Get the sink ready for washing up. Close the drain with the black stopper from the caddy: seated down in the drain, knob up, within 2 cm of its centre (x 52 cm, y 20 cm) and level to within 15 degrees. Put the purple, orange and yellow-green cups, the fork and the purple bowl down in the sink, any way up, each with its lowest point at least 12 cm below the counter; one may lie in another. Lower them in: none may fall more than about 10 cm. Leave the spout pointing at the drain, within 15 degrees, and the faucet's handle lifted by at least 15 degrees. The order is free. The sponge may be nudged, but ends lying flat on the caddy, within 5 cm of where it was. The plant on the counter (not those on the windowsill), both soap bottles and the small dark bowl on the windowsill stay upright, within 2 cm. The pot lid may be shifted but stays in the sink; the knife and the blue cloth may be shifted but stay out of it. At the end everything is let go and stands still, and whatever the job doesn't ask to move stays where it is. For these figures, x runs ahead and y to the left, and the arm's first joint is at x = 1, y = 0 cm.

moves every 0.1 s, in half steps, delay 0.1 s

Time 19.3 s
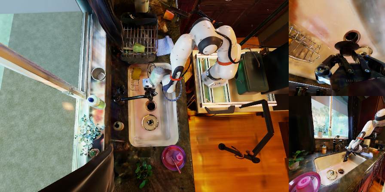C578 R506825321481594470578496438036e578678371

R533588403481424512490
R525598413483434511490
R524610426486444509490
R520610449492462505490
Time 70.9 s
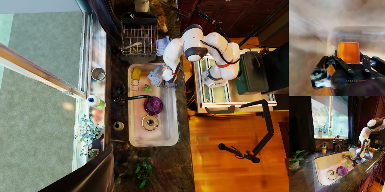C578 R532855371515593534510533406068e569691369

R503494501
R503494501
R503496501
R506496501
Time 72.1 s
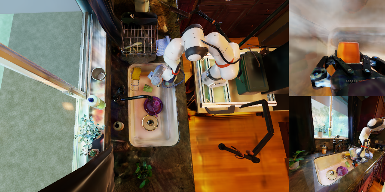C578 R532855371515593534510533406071e569690369

R492462484500500500512
R488432474
R491408468
R496376472
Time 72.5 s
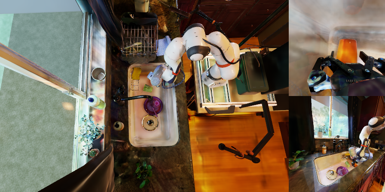C578 R530850369514592536511534407087e571686368

R502352477
R507332489
R510322494
R515318493
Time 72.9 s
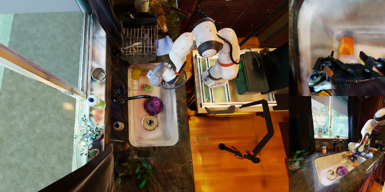C578 R528829366514592536511535407087e582673366

R518318487
R520324476
R519328467
R516354462
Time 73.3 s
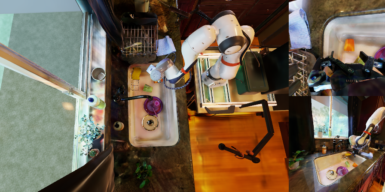C578 R530802366515592537510536407087e601658362

R511378462
R507428470494500502500
R501468476493500500500
R496496479490500499500
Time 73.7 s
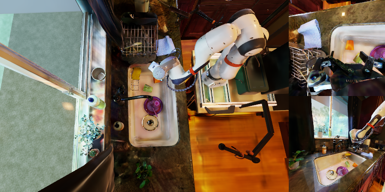C578 R532783363514591539510538408087e616651357

R492506477489502498500
R489506476487502499500
R487504475487502499500
R483502480490500499500
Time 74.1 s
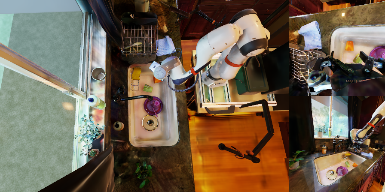C578 R534783363515591538510537408087e617651356

R481502486494500502500
R485502491
R489506493
R495508496
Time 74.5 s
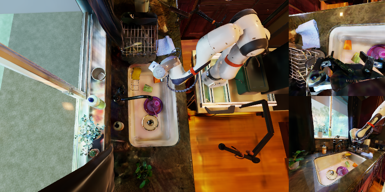C578 R532783361515592535510534407087e617651356

R496508498
R499504498
hold
hold
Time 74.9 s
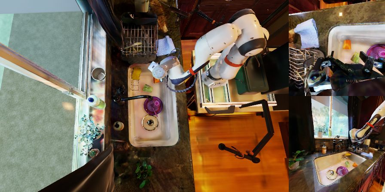C578 R531784360515593534510533406087e616651357

hold
hold
hold
R502498503
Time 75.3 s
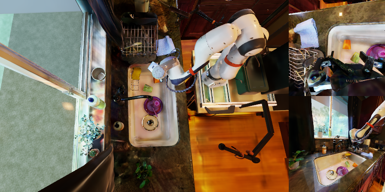C578 R531784360515593534510533406087e616652357

R502498503
R502498503
hold
hold
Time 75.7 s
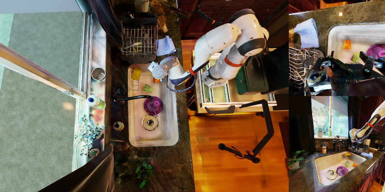C578 R531784360515593534510533406087e616652357

hold
hold
hold
hold
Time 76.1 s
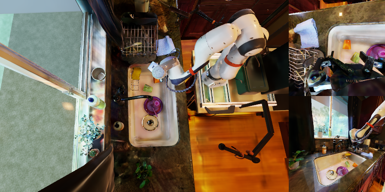C578 R531784360515593534510533406087e616652357

hold
hold
hold
hold
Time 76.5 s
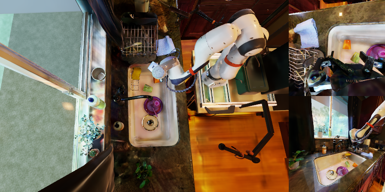C578 R531784360515593534510533406087e616652357

done
